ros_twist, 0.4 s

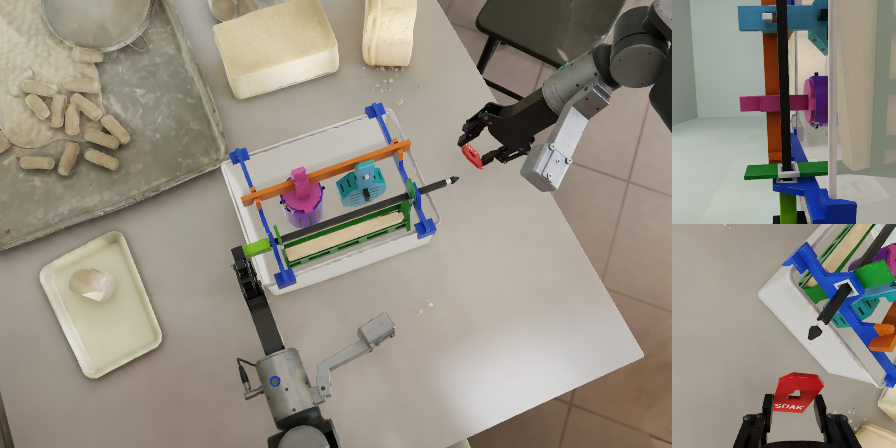R 489 -317 106, 14 53 -83, 69 55 47, 38. L 457 49 118, 100 -1 -2, -2 -2 -100, 15. Camera 181 27 968, 30 -12 -94, -38 -93 0

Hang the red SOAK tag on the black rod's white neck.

right_twist: {linear: {x: -0.029, y: 0.013, z: 0.015}, angular: {x: 0.49, y: 0.27, z: -0.41}}
right_gripper: {position: 0.032}
left_twist: {linear: {x: 0.000, y: 0.000, z: 0.000}, angular: {x: 0.00, y: 0.00, z: 0.00}}
left_gripper: {position: 0.000}
